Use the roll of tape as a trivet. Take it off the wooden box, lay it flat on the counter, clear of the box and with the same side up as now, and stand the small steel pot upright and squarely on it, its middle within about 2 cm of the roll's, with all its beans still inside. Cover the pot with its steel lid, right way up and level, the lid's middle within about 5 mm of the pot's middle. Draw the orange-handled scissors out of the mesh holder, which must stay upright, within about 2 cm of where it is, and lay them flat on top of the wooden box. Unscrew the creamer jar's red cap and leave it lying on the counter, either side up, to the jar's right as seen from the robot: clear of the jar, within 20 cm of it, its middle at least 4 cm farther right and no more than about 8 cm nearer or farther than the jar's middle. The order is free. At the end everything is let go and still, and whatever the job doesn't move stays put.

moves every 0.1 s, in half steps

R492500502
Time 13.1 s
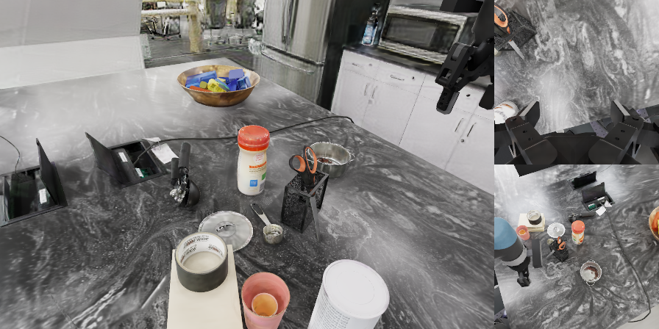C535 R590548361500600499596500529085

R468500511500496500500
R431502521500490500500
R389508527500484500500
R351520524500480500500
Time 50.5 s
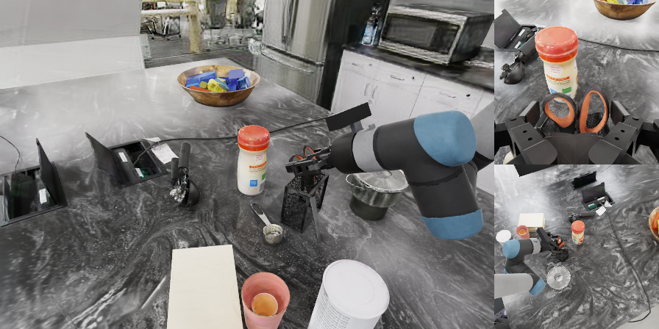C535 R531589383449559563578500563085

R500504504
R500502502500500500460
R500502502500500500460
R500502502500500500460
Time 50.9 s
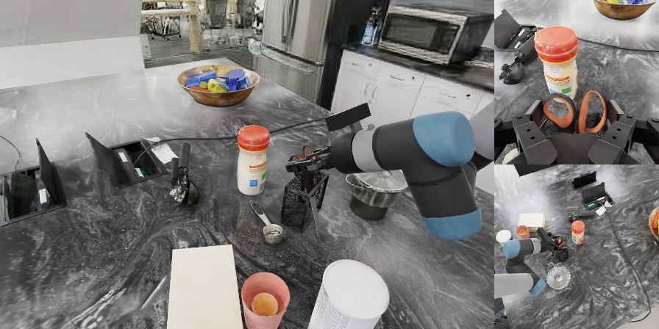C535 R531589383449559563578500563076

R500502502500500500460
R500496504500500500460
R500490508500500500460
R497474520
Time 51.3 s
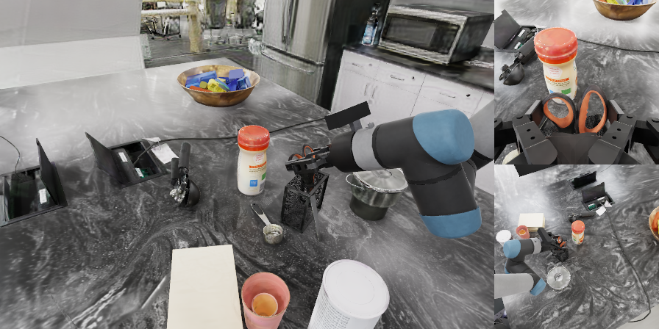C535 R531589384449559563578500563076

R495460528
R490436544
R486422555
R483404569
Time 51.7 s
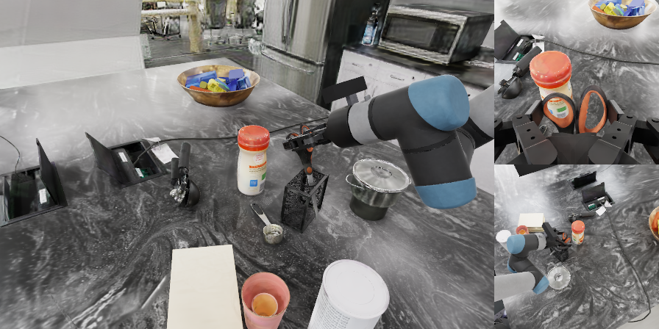C535 R529578392449559563578500563076

R481398575
R481392579
R479394577
R478406537494502496490
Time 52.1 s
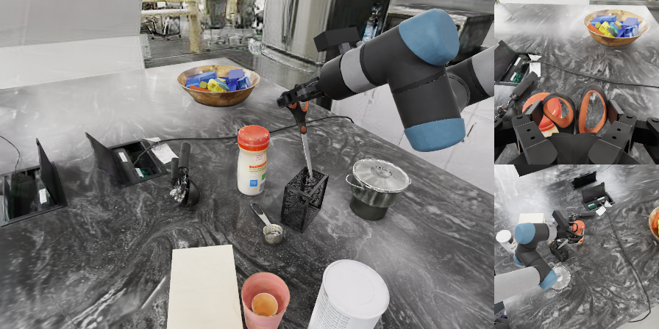C535 R525560405450559563578500563076

R476418499486504493490
R483450481488504493490
R494474490496502498490
R500496498
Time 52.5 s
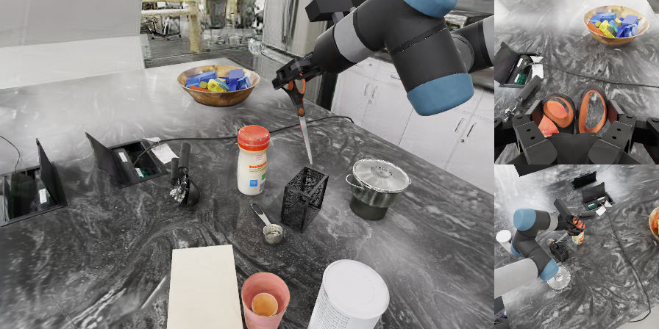C535 R523553404453564560579501561076

R500496498
hold
hold
R494504494496500500490
R473520483488500498490
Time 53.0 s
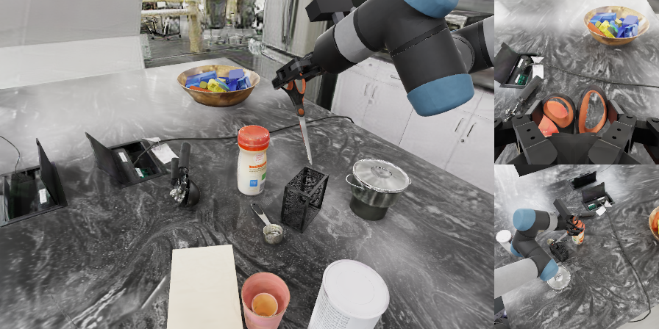C535 R523553404453564560579501561076

R442542464476500497490
R413568440466502493490
R396590416456504490490
R387606393449506484490
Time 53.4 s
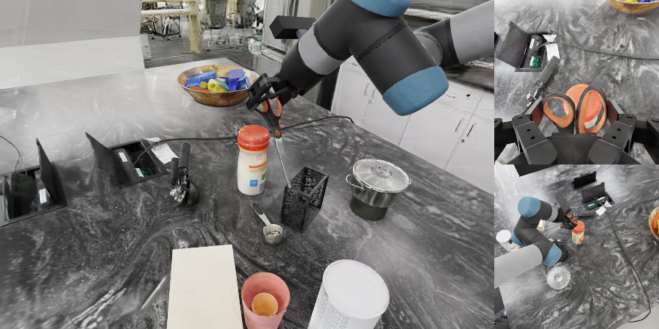C535 R507565392457579544580511558075

R389616372447508480490
R396620352449512474490
R411620340451514470490
R427614333455516466490
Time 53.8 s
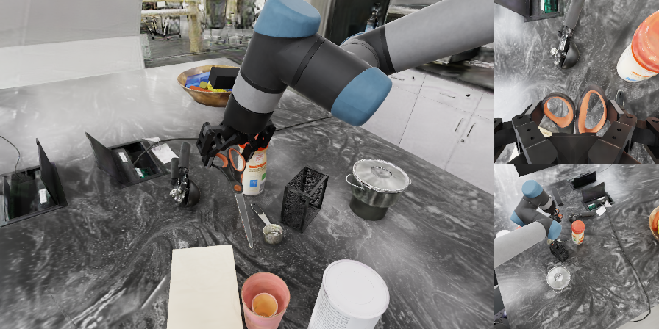C535 R491583370471593522586515549075

R447606336460518464490
R464592347471518465490
R479576369479516469490
R488558398485512475490
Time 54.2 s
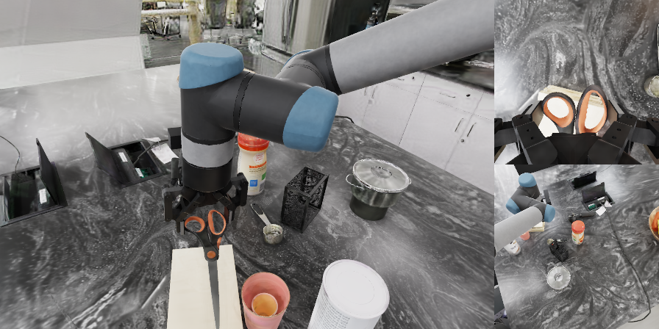C535 R483601340495600503593504536075

R495538436489506482490
R499518470496502492490
R500508492
R500504498
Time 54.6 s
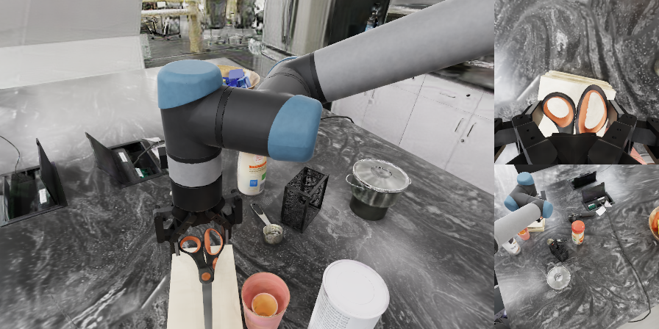C535 R483604334500600500594500535075

R500504498
R500504498
R500504500
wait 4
R500506500
R500510500
R500520500
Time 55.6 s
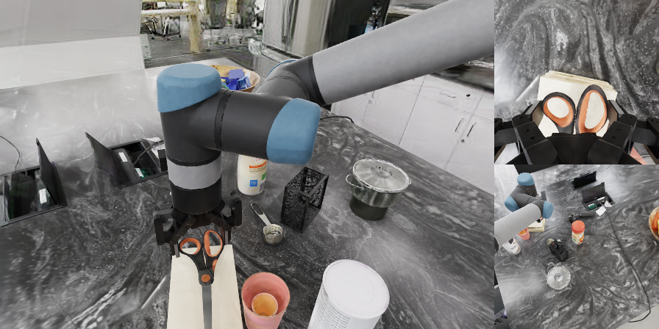C535 R483605334500600500594500535075

R502526500
R502528500
R502524500
R502518500
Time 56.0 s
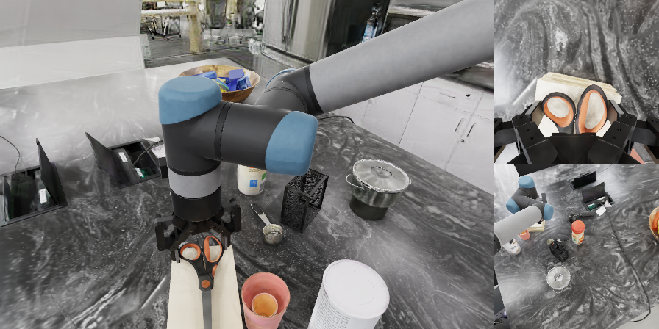C535 R483609334500600500594500535075

R502514500
R502508500
R502506500
R504502500500500500514
